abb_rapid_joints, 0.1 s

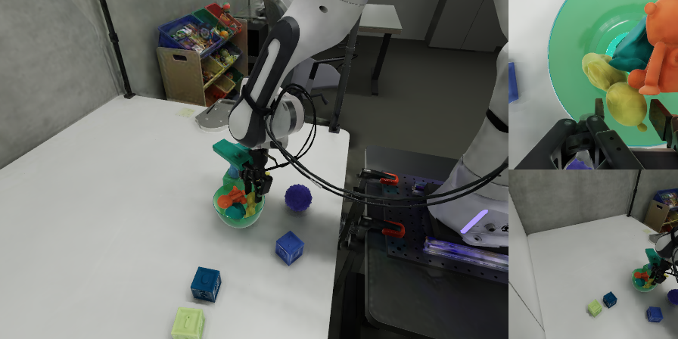R joints 5 38 -4 -125 38 157 94, 516 11 72, -3 21 -98, 79 -60 -15, 48. Camera 347 554 663, 22 -73 -65, -96 -29 0
MoveAbsJ [4.7,38.4,-4.2,-124.9,38.3,156.9,93.7], vmax, fine, tool0;
g_MoveTo 48.5;

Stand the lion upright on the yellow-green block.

MoveAbsJ [3.1,38.8,-2.5,-124.7,40.3,157.8,90.8], vmax, fine, tool0;
g_MoveTo 49.1;
